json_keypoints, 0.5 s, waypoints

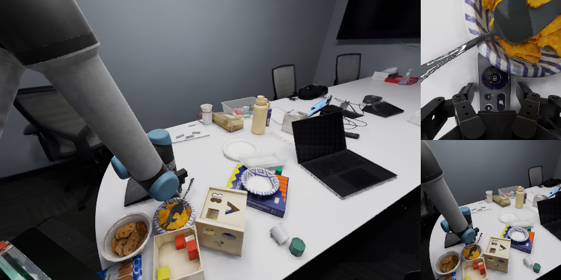R 472 -4 20, -1 0 -100, -91 42 1, 60. Camera 122 -370 581, 76 37 -53, 42 -91 -4
{"arm": {"points": [473.2, -4.8, 139.9, 508.7, -20.9, 19.6, 436.0, 12.3, 20.2]}}

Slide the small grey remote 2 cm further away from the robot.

{"arm": {"points": [498.0, -5.9, 137.2, 534.2, -22.0, 17.0, 461.4, 11.3, 17.3]}}
